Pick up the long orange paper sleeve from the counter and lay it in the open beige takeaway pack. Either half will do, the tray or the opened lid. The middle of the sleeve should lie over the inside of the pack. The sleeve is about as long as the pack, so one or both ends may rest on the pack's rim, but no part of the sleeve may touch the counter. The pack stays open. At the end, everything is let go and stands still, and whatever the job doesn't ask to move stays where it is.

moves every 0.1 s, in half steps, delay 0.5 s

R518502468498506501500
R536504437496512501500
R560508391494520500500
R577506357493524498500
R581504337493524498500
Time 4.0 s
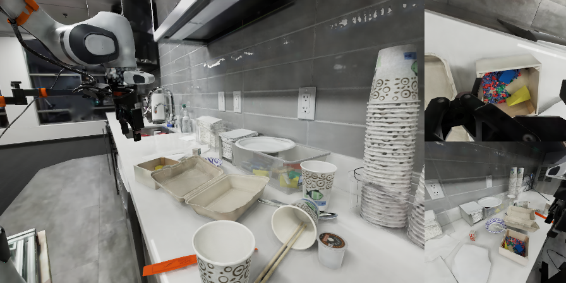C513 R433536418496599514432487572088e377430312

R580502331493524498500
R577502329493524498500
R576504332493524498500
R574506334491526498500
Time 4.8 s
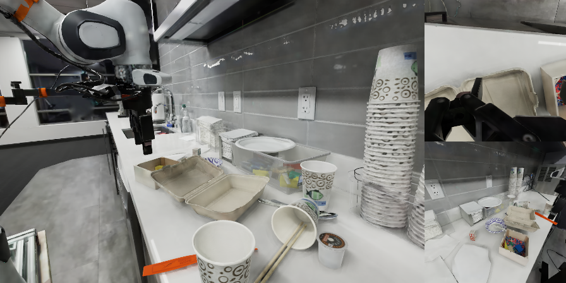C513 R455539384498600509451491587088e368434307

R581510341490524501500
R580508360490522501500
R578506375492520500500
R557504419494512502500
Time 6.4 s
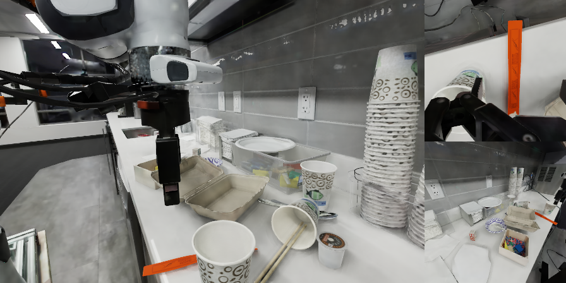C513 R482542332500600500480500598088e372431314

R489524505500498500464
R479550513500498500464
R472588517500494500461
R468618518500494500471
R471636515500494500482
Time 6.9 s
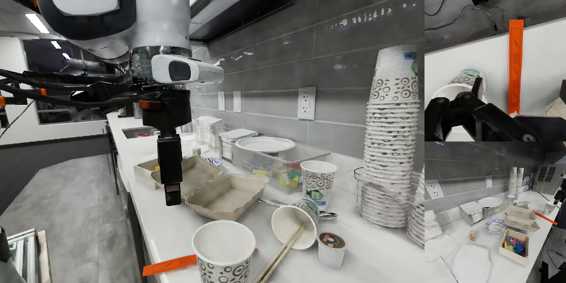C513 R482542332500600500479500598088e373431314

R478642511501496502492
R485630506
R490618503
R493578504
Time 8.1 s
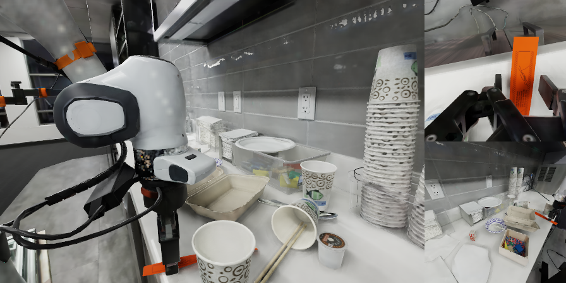C513 R478576333500600498475502597048e398428322

R497496503
R496498501
R496500499
R494500500
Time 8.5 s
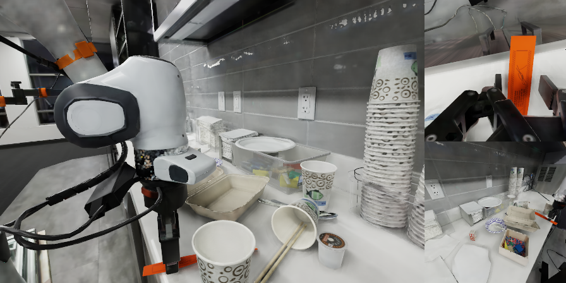C513 R478576334500600499475501597048e398428322

R494502500
R494502500
R496502499
hold
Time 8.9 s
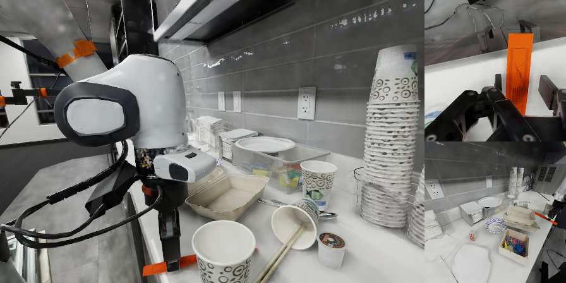C513 R479576334500600500476500597048e397428322

hold
hold
hold
R500504500
R500512500
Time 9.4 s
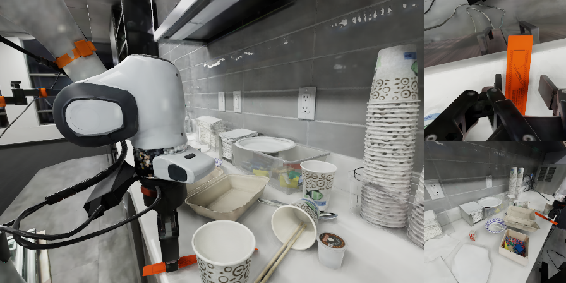C513 R478576334500600500476500597048e397428321

R500516500
R502520499
R504522499
R506522498
R506524500
R508522500
R508522500
R508522500
R508522500
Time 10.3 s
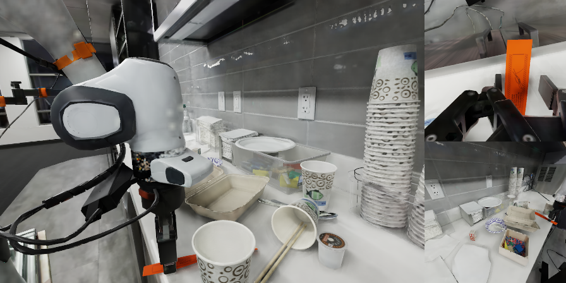C513 R477577334500600500476500597048e398428322

R508522500
R506526498
R500500500500500500500
hold
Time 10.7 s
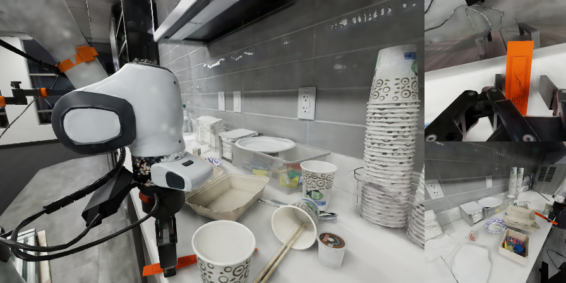C513 R477579334500600500476500597048e399428322

hold
hold
R500498500500500500460
R500496500500500500460
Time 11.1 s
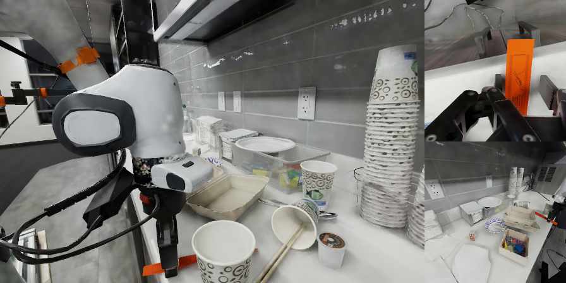C513 R477579335500600501476499597048e400429322

R500496500500500500460
R498500501500500500465
R498502501499500502474
R498502501499500502474
R500500500498500501474
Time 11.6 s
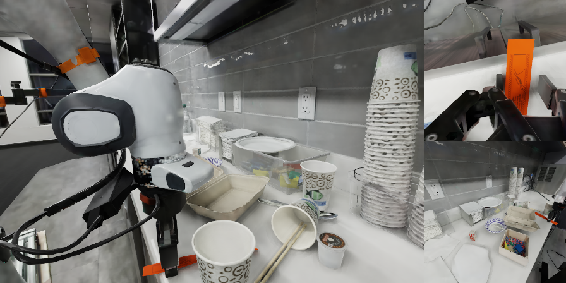C513 R478579334501600501476499597040e400429322

hold
R500468500
R500436500
R502388501
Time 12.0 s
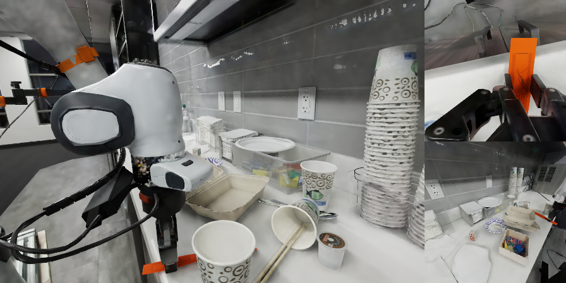C513 R478579335501600501476499597027e399428322

R509350502499500498490
R524346531498488501490
R536356558495476504490
R551408597491460511490
R564458627489448518490
R576498645486444523490
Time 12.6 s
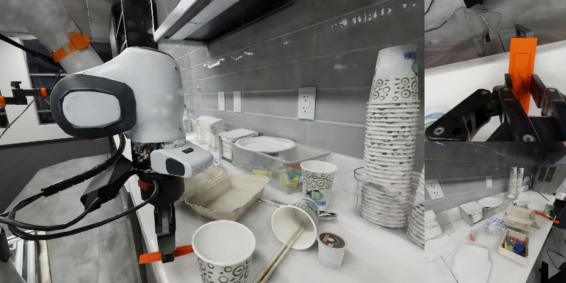C513 R477571335498600501475498597027e392428319

R586522650485442525490
R585530634484448523490
R580532618485454521490
R562526576490470515490
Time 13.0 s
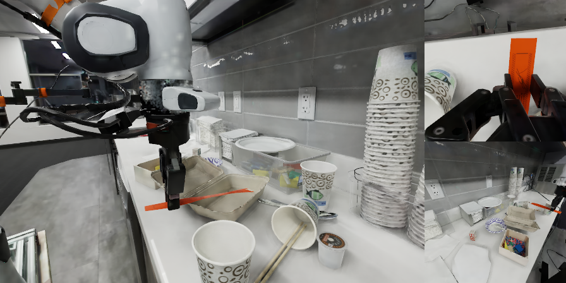C513 R480550344496600500462499593027e381429316

R544518543495484510490
R531512520498494507490
R519506509
R515504508
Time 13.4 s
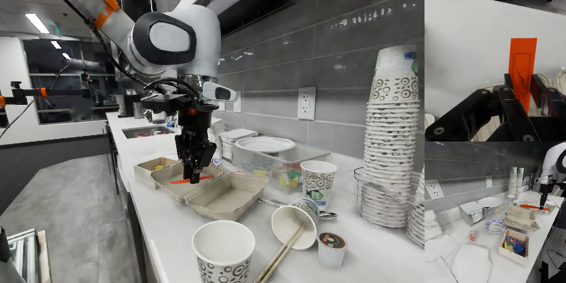C513 R487549365488599490437500578027e398428325

R512504507
R512506507
R509508504
R506506500
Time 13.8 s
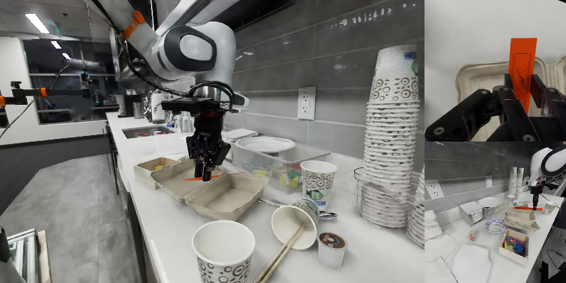C513 R492551371485598485430500571027e408430333

R504504499
hold
hold
R498498501
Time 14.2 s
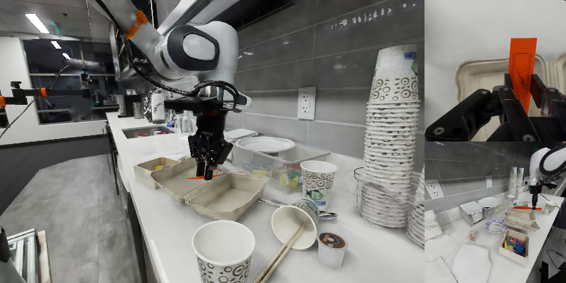C513 R493551372484598486430499571027e409430334

hold
hold
hold
hold
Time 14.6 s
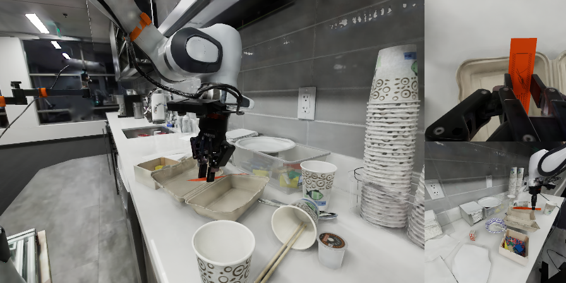C513 R494552372483597485430499571027e410431335

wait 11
R496526499
R495552497
R498568499
R504578501
R507570502
R511560503
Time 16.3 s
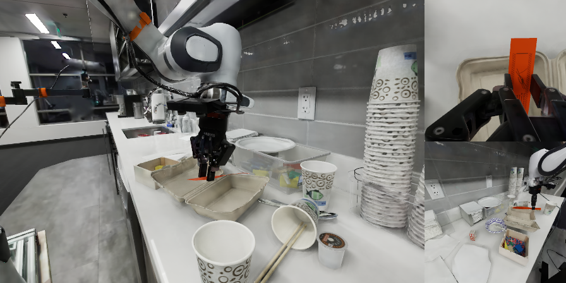C513 R494552372483598485430499571027e410431335

R512542505
R512528505
R512518505
R512514505
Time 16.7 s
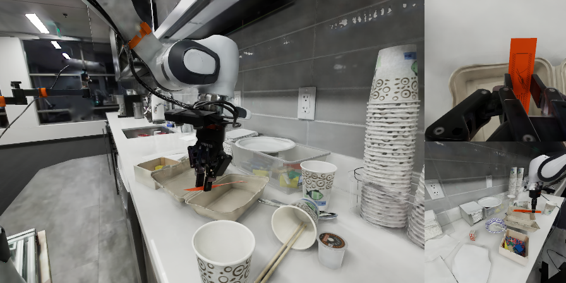C513 R492559371483597485430498571027e412431336

R512514505501502496526
R512514505501502496526
R509514504501502498526
R505510503499502498518
